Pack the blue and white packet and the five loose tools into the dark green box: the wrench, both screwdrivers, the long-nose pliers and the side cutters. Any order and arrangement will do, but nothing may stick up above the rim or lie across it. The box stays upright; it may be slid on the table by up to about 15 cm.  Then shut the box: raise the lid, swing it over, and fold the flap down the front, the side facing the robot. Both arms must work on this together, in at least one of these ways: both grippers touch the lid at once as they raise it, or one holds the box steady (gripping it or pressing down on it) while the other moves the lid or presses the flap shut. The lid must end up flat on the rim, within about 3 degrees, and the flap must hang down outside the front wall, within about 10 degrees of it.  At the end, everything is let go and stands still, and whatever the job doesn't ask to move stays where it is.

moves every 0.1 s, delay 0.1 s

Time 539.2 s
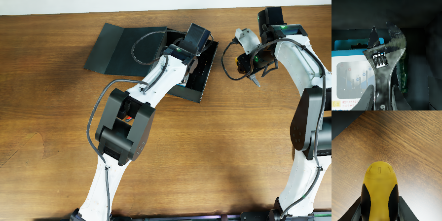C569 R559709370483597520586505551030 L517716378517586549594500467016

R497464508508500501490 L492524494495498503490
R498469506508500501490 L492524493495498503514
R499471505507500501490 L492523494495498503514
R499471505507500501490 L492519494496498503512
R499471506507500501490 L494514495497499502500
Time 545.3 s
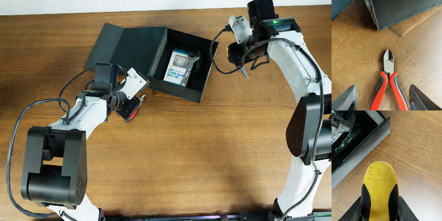C569 R549700374480594529591507540030 L471721346533586538574501433050

R468492520503530508490 L504523498496498501500
R469492520503531509490 L504518495495499501500
R470492520503531509490 L504515495495499502500
R470492520503531510490 L504514495496499502500
R470492521503531510490 L504514495496499502500
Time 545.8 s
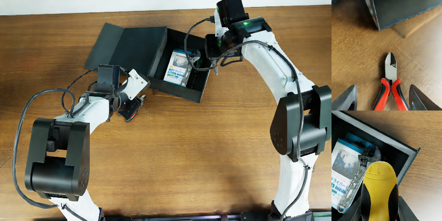C569 R532700379480591537598517510030 L471725347534586538574501433050

R470492521504531511490 L503514495496499502500
R470491521504531511490 L501512496497499502500
R471491521504530512490 L500507498
R471493521504530512490 L500503500499499501460
R471495521503530512490 L500501500500500500460
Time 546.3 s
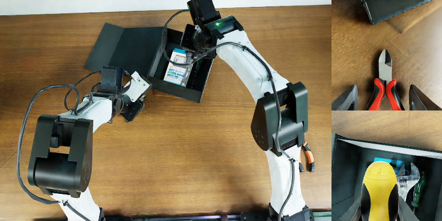C569 R516699385480587545593532480030 L472728346532588536575499434040

R480510517501525508490 L499501500500500500470
R490525511497519503490 L499501500499500500470
R500530507496515500490 L498501500499500500470
R506534507496511497490
R507534506496507496490
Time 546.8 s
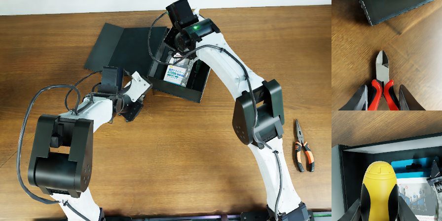C569 R507709388483587546583538458030 L473728346532588536575499434030

R505524505498505496490
R506520506500504496490 L500489500
R506517508501503497490 L500477500
R505508508503503498490 L501462503
R506504507502502498490 L501448507505500500490
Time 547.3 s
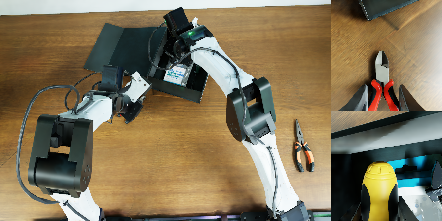C569 R507720389486590542582534454030 L472727343532590530575496434029

R507500505502502497490 L502441515509500499490
R508501503501502497490 L503432520512500498490
R508501503501502497490 L503432518511500498490
R508501503501502497490 L503439515510500498490
R507500503501502497517 L503444515510500498490
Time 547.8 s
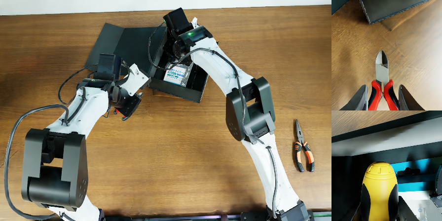C569 R507721389486589543582535454030 L472715342530591528575495434029

R506500502501502498517 L503449512509500498490
R504499502500501498514 L503458511509500498490
R504499500 L503464511509500498490
R502485501 L503470509508500498490
R500471502 L503472509508500498490
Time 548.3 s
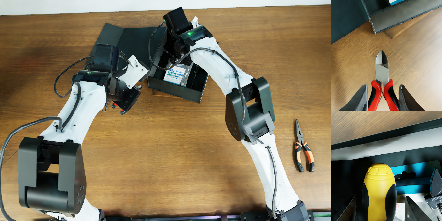C569 R508720390489589544582533453046 L472706344530591529575496434029

R499458505504500502500 L503473509508500498490
R498453506507500504500 L503473509508500498490
R499451502507499504500 L503476507507500498490
R499450502507499504500 L502485504504500498490
R508443493509498504500 L502495501
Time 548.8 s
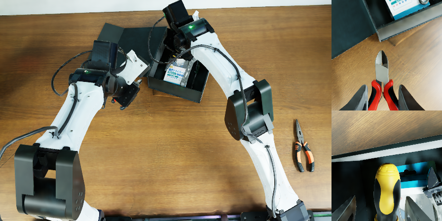C569 R508714390490589544582532453046 L472701346531589534575499434029

R517440485510496503500
R525443478509495502500 L502501499
R531457476506494499521
R534476472503493497521
R534489468500492496511
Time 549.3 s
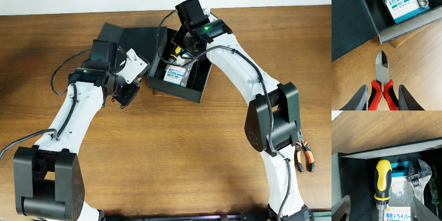C569 R516700384487585551583538458061 L472699346531588536575500434029

R525491474499492497500
R523487475500492498500
R524485473502491499500
R529485468501491499500
R522484475501492499500
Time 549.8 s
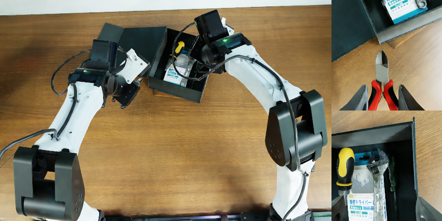C569 R528702374491588547587530462067 L472699346532588535575499434029

R521485476501492499500
R523489472501491499500
R528492467500490499500
R522489475501492500500
R520489476501491499500
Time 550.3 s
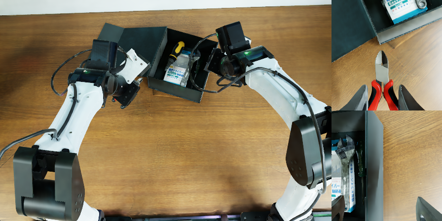C569 R541702364492589545591525466067 L472699346532588535575499434029

R521491472501490499500
R527494467500490499500
R521491475501491500500
R519491475501491500500
R521494472501490499500
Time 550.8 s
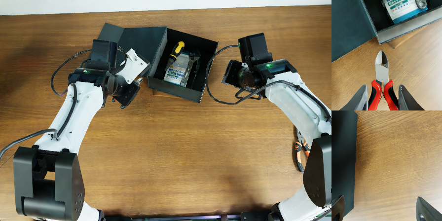C569 R552701354494590543594520471067 L472699346532588535575499434029

R526497467500490498500
R519495474501491499500
R518495474501490499500
R520498470499490499500
R526499466499489499500
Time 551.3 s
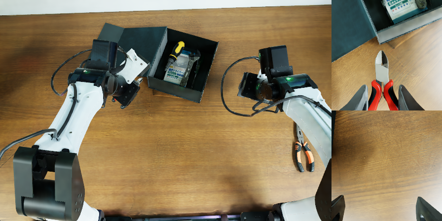C569 R563701345495591541596516477067 L472699346532588535575499434029

R518498472499490500500
R517499471499489500500
R518500469499489499500
R524502464498489499500
R516499472500490500500
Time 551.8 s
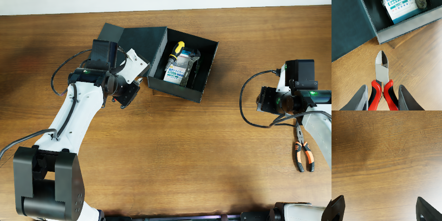C569 R575702335497592539598511482067 L472699346532588535575499434029

R515501473500489500500
R516504470499488500500
R521506465498488499500
R513504473499489500500
R512507474500488500500
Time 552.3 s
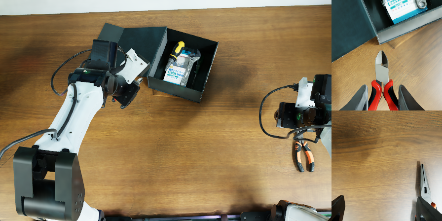C569 R586703326498593536599507486067 L472699346532588535575499434029

R514511472500488500500
R518514468499488500500
R510510476500488500500
R508511479501488501500
R506513480501488501500
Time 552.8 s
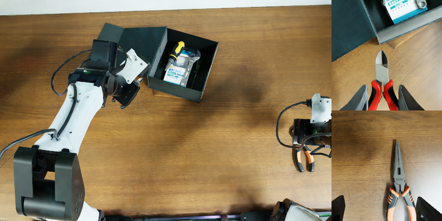C569 R598708315500595532600503493067 L472699346532588535575499434029

R507514481502490501500
R504512486503490501500
R501510489503491501500
R497507493502492502500
R496506494502493503500
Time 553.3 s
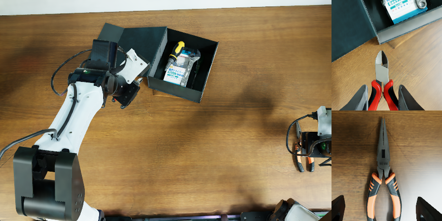C569 R604712309500595531600500499067 L472699346532588535575499434029

R496506494502494503500
R496508494502495503500
R495508494502495503500
R495508494502495504500
R496508495502495504500
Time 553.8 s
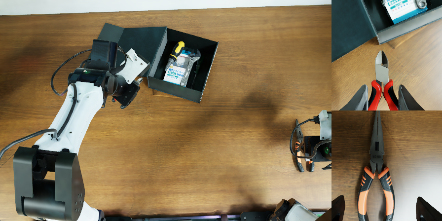C569 R606714307500595530600499502067 L472699346532588535575499434029

R494507497503495504500
R492505498503496504500
R490503499503496504500
R490502500503497504500
R490502500503497504500
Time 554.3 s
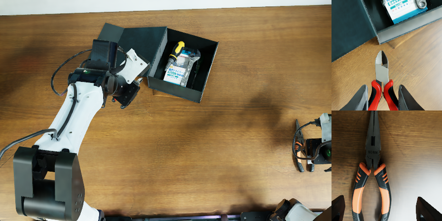C569 R607716306500595530600499504067 L472699346532588535575499434029

R490502500503498504500
R492501500502498503500
R496499501
R498498501
hold
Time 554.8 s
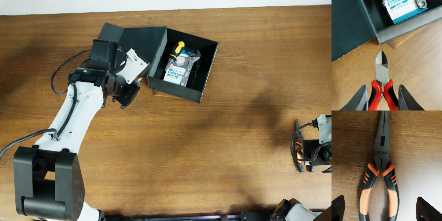C569 R605717305496595531600503506067 L472699346532588535575499434029

hold
hold
hold
hold
R499507505500502500500 L510499506500502500490
R498513511500503500500 L521499512500505500490
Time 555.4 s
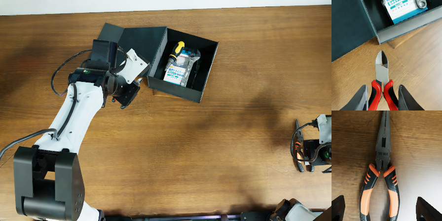C569 R605716306496594533600502506067 L473699346532588535575499434029

R497520511499504501500 L532495520501507500490
R495526508496505502500 L536488528504508500490
R495527506496505502500 L536484530505508499490
R497523503496505501500 L535486529504508499490
R498519499496504501500 L536487528504508499490
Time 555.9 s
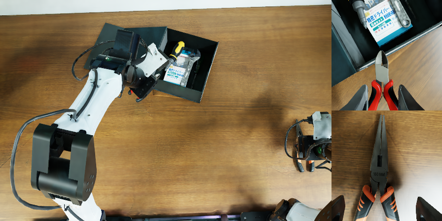C569 R605722311497593536600501505067 L485701352535589530567498426029

R499517498496503501500 L537487528504509499490
R499513498496502500500 L539486528504509499490
R499509498496502500500 L539485529505510499490
R499506498497502500500 L539486528505511498490
R499505498497502500500 L539490527505511498490
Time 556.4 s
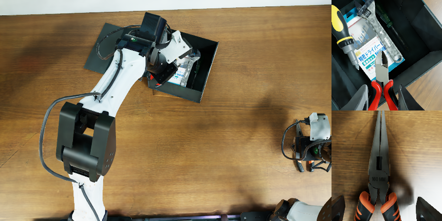C569 R605727311497594535600502503067 L501700362538589525558498419029

R499505498497502500500 L540494527505511497490
R499505498497501500500 L538497524504511497490
R500505498 L528510518503509498490
R500503499 L518521513503506498490
L511520509502504498490
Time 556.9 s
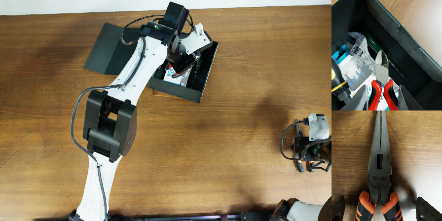C569 R604728311497594533600502502067 L514704370541588521548499413029

L506525506501503499490
L504534503500503500490
L502529501500503500490
R500501500499500500460 L501528500499503500490
R500501500499500500460 L501522503
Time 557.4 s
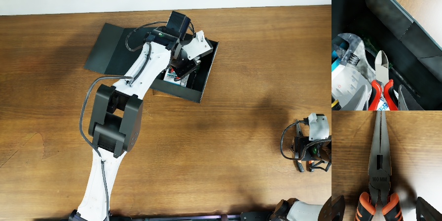C569 R604728311497594533600502501067 L516714373542588522547499412029

R502499499499501499460 L502514503
R502500499499501499460 L501509501
R502500499499501499460 L501504501
R502500498499500499460 L501501502
R502488499 L501500502501502499514
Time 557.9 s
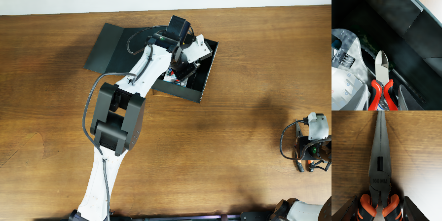C569 R604728311497594533600503501043 L516720373542588521547499412029

R502477499 L501500502501502499511
R502461504 L501499502501501499510
R504448514505500497490 L500498502
R507443522509500495490 L499498501
R504440522509501496490 L499486502
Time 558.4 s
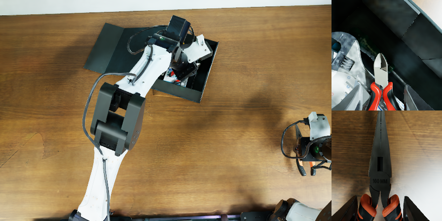C569 R602720308495597525600505502043 L517719373543588521545499411040

R498438519507501498490 L499473503
R500448518507501498490 L500463505
R503461517508501497490 L502460509504500498500
R503474511507501498490 L501466507504500498500
R501478508505501498490 L500471505504500498500
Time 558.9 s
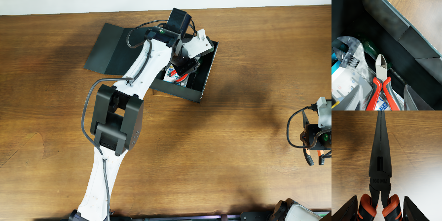C569 R601706312496596527600503502043 L517712373542589519545498411040

R502477509506501498490 L500473505504499498500
R503477510507501498490 L500472504504499498500
R503477509507501498490 L500469505504499498500
R502478509506500498490 L500467505504499498500
R502478509506500498490 L500466506505499497500
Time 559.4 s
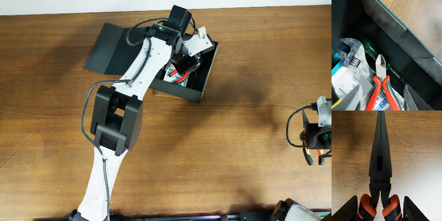C569 R600705312496596527600503501043 L517710373542589519545498411040

R503478510507500498490 L500469505505499498500
R503479509506501498490 L500472504504499498500
R503480508506501498490 L500472504504499498500
R503480508506500498490 L500474505504499498500
R503481508506500498490 L499476504504499498500
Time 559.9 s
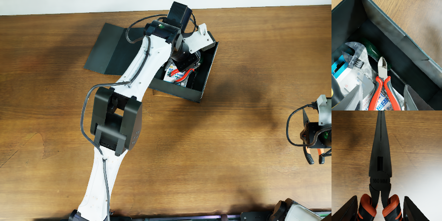C569 R600704312497596527600503501043 L517707373543588520545498411040

R503481508507500498490 L500478504504499498500
R502484507506500499490 L500479503504499498500
R500491504503500500490 L500479503504499498500
R499497502 L500480503504499498500
L500482503503499499500
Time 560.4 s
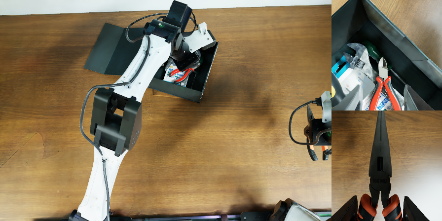C569 R601699314499595531600500501043 L517705374543588521545499411040

L500488502
L499497500
L498503499
L498505499
L498505499
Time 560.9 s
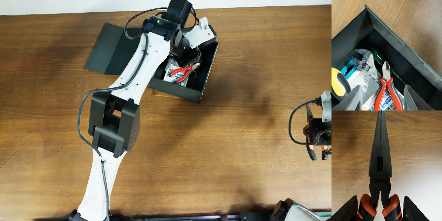C569 R601699314498595532600501501043 L517700375545586524545501411040

L498504499
L498504499
L499504499
L499504500
L499504500
L499504500
L494490498500494499500
L489476496501489497500
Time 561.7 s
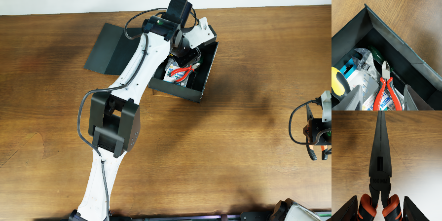C569 R601699314498595532600501501043 L517701374544587523546500411040

L483475495501482496500
L479477497501477496500
L474489496498474496500
L471500495496472496500
L470504495496471495500
